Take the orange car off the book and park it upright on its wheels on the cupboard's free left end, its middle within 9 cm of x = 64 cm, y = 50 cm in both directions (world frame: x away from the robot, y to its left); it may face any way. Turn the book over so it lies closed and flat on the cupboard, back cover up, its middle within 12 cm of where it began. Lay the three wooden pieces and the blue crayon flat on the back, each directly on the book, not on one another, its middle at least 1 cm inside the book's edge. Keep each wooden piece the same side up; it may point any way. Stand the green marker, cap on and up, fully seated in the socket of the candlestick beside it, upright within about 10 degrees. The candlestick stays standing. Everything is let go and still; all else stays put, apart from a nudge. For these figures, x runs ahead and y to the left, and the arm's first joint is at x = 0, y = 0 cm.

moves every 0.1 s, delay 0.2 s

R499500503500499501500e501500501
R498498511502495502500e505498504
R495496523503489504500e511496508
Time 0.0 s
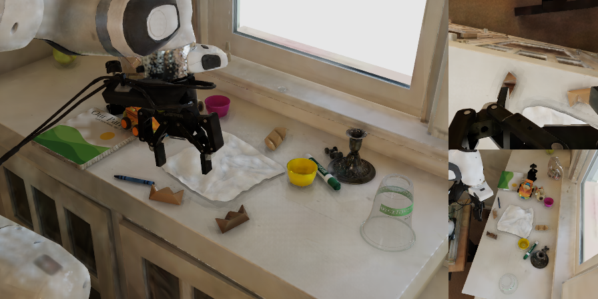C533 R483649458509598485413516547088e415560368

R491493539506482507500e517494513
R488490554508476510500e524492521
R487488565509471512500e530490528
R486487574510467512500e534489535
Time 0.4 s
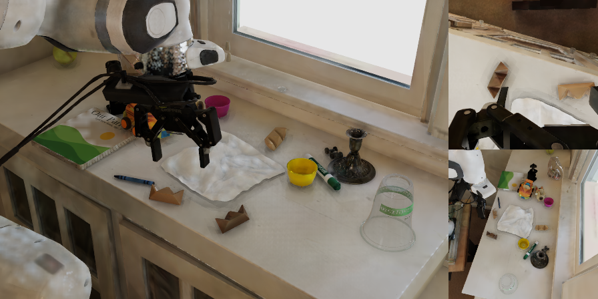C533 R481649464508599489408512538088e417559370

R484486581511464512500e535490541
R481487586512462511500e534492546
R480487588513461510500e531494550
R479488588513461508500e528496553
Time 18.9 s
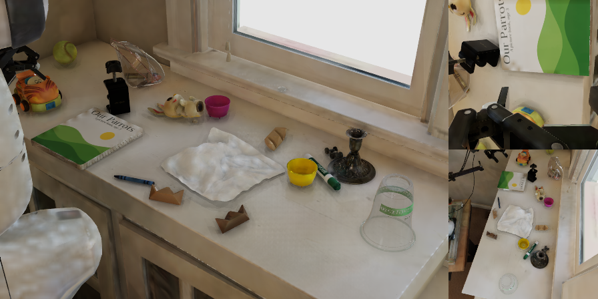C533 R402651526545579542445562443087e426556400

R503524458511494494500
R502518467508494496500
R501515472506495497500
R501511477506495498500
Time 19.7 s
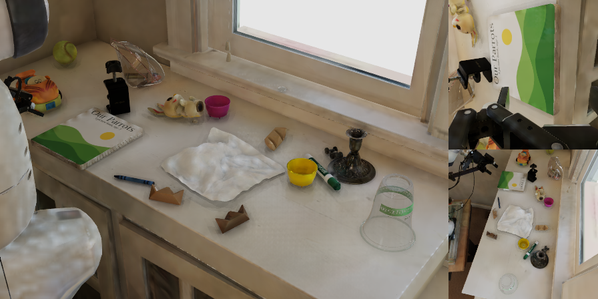C533 R406662509552564556457577452087e429555390

R501505488502497498500
R501504488502497498500
R502504488503497498500
R502503487503497497500
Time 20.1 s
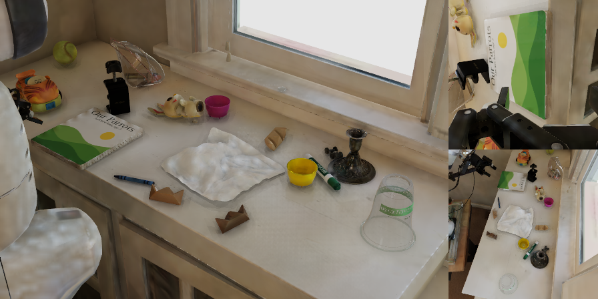C533 R406665506552562559459579453087e429555389

R502502489502498498500
R502500491
R501499494
R501498495
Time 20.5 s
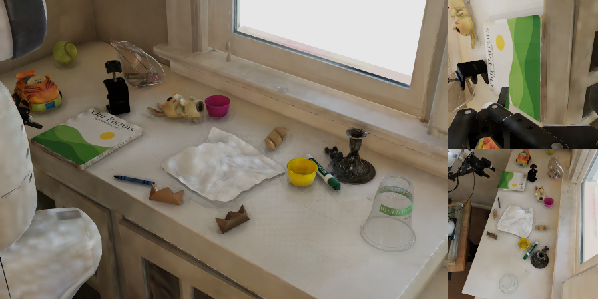C533 R406666504553560560461580455087e429555388

R501499495
R501499495
R501499495
R500499496
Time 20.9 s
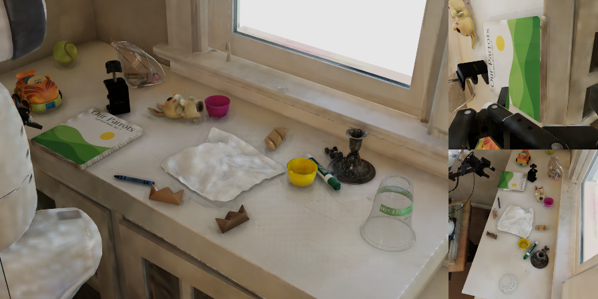C533 R406666504553560560461580455087e429555388

hold
hold
R499501501
R498502502
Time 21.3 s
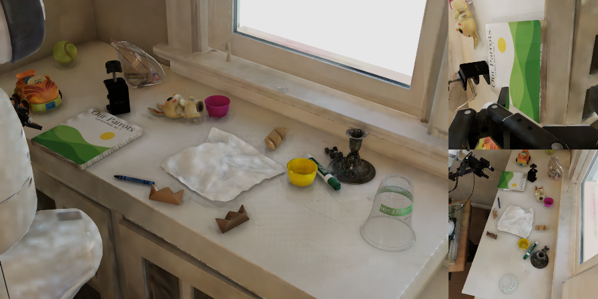C533 R407665502553559561462581455087e429555386

R498502502
R498502501
R498502501
R498502501
R499502501
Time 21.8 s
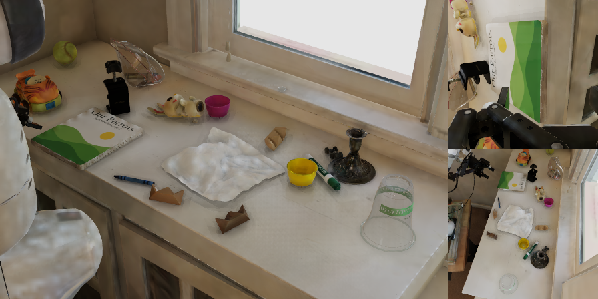C533 R407665502553559562462581455087e429555386

hold
hold
hold
hold
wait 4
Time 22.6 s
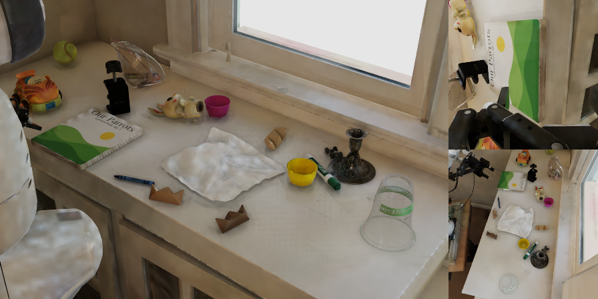C533 R406666502552559561462581455087e429555386

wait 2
R500501503502500499500
R501503504503500498500
R503510506507500494485
R505516508510501491485
R508521509513501488474
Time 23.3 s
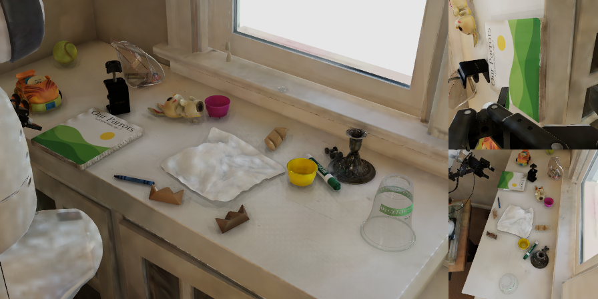C533 R406666503552558563463582456086e428555388

R508524510515502487484
R509520513513502489481
R509514515509501492488
R507506514506501495500
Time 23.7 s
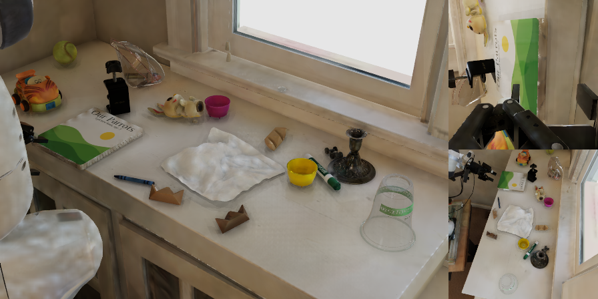C533 R409672506557544569472590466061e423556396

R508500514504501497500
R508496512504501498500
R508494510503501498500
R508495509503501498500
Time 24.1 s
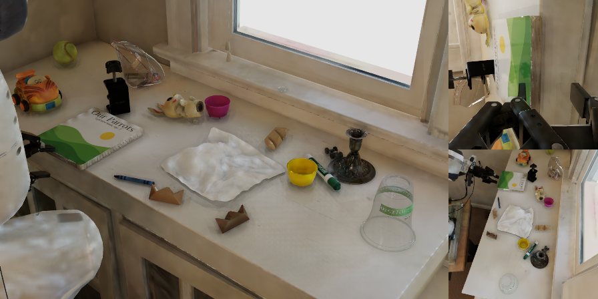C533 R411676509559539571476592470053e419557405

R507496507502502498500
R507497507
R507497508
R507497508
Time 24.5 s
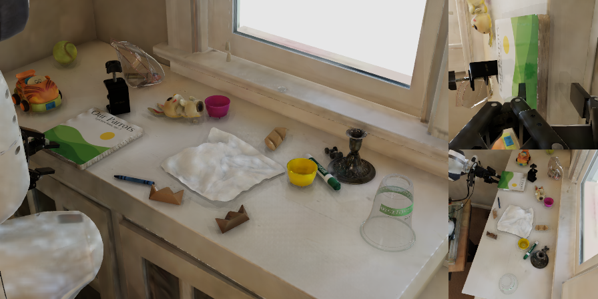C533 R413676512559538571476593471053e419557406

R506497506
R504497503
R502497502
R502497501
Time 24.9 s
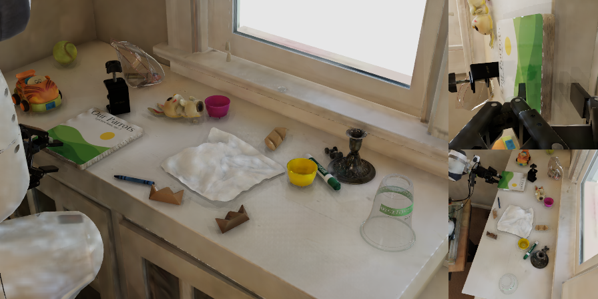C533 R414676513560537571476593471053e419558407

R502497501
R502497500
R501498500
hold
hold
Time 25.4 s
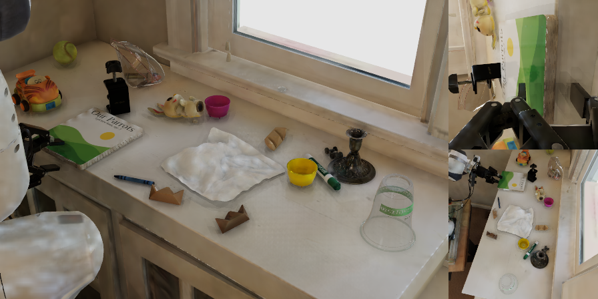C533 R415676514560536571477593472053e419558407

hold
hold
R498500500500499500460
R499500500500499500460
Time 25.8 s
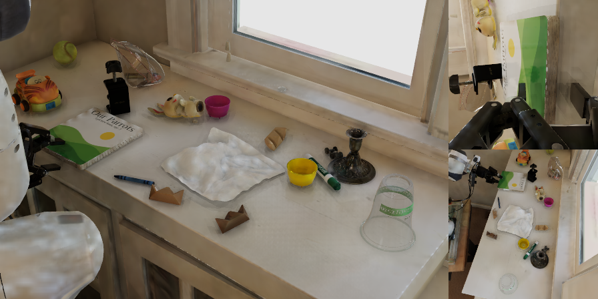C533 R415675514561536571477593472053e419558408

R499500499500500500460
R500500499500500500460
R500500499500500500469
R500500499500500500478
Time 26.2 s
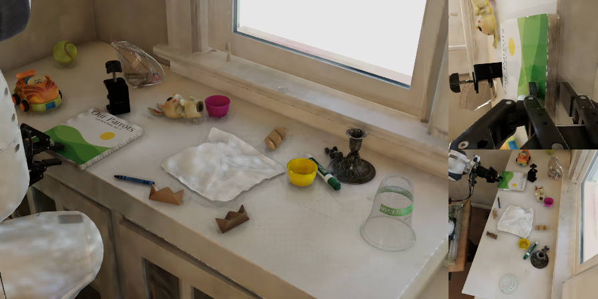C533 R415675514560536571477593472026e419558408

R500502499500500501481
R500502499500500501481
R500502499499500501481
R500502499
R500502499
R500502499
R500502499
R497502495
R495502492
R492502488
R489502485
R490501485
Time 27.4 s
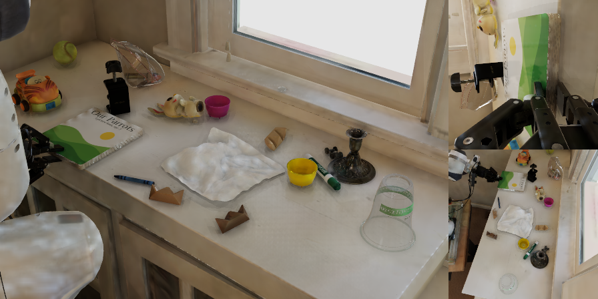C533 R415675514560535571477594473019e419558407

R491501486
R493501487
R494501488499500500527
R495501488499500500527
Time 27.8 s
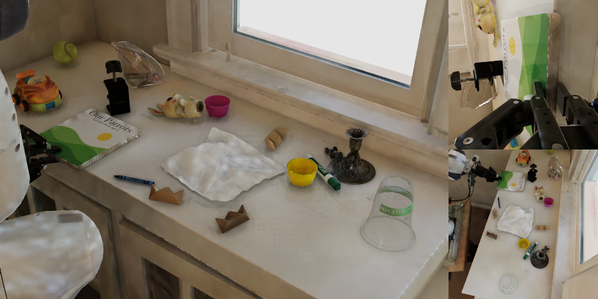C533 R414675513560535572477593473019e419558407

R495501488499500500526
R497498492500500499518
R501495498501501499510
R503493501
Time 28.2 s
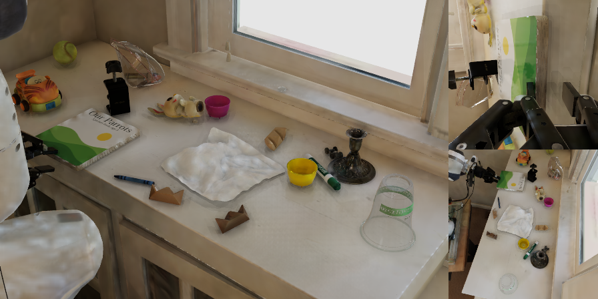C533 R412677510560537571477593471040e418558407

R504493502
R504495502
R503497502
R502499501
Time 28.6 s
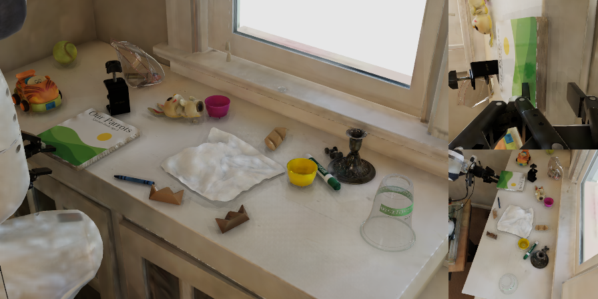C533 R412676510560536571476593472046e419557406

hold
hold
R502502503
R504502506
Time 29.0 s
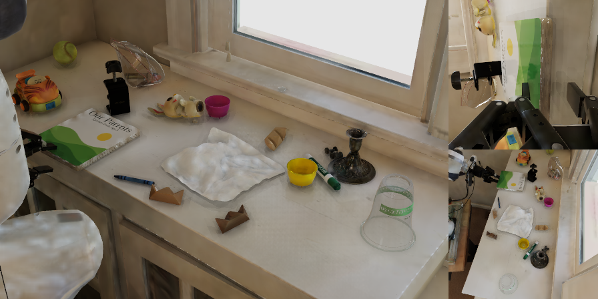C533 R412675510560535571477594473046e419557406

R505502507
R505502509
R504503511
R502503511
R500503511
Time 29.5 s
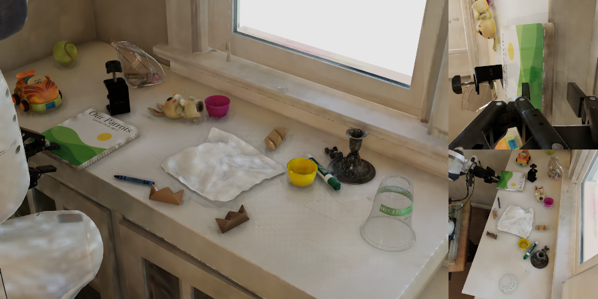C533 R414675510562535570476594474046e419557406

R498503511499497500500
R498503511499497500500
R498504509
R498505507
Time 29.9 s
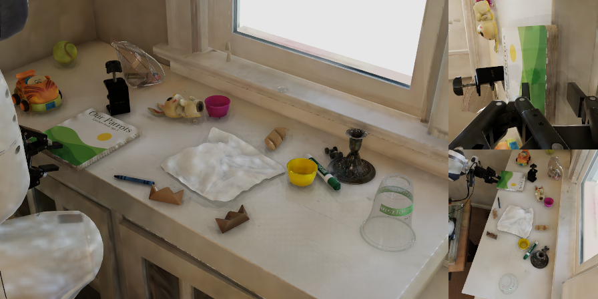C533 R415675511562535571477594474046e419557406

R498505504
R498503502
hold
hold
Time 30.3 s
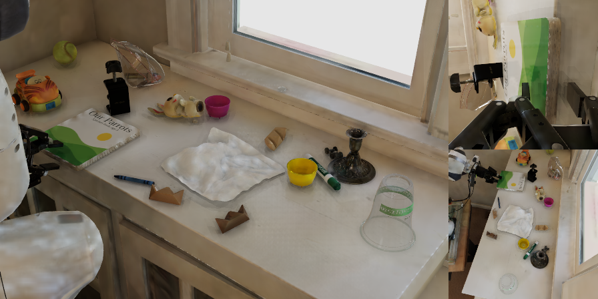C533 R415676513561536571477593473046e419558407

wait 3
R502499501
R504499503
R503499503500499500460
R502499502500500500460
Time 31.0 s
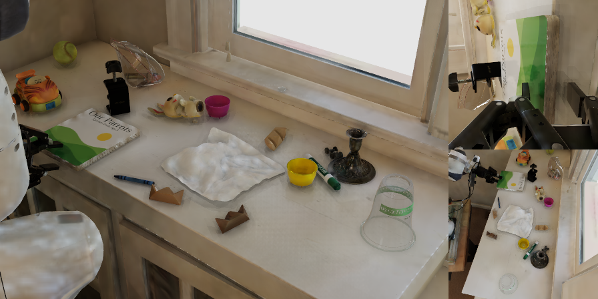C533 R414676514560536571477593472046e419558408

R501499501500500500460
R500499500501500500467
R500501499500500500476
R500502499500500500477
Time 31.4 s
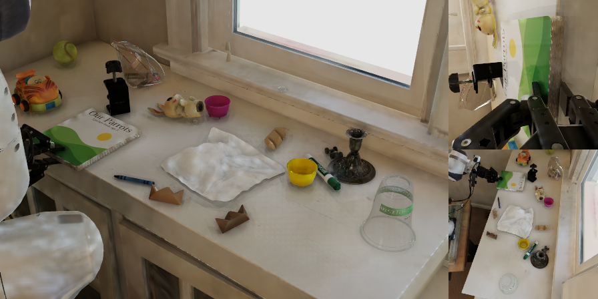C533 R415675514560536571477593472023e419558408

R500502499500500500477
R500502499500500500477
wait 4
R500495499
R500489499
R500474499
R500458499
R501442498497498500490
R503431496494497500490
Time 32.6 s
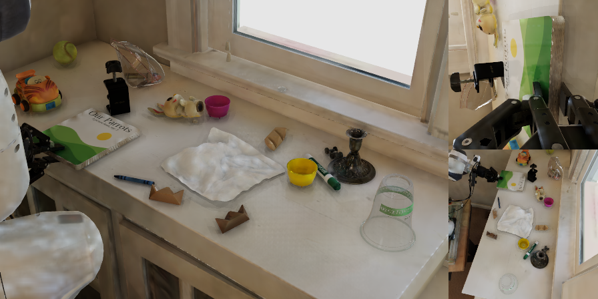C533 R415674515560536571477593472022e420557406

R505423491488494499480
R505420486483491499483
R505427483480488498484
R507432483480487497485
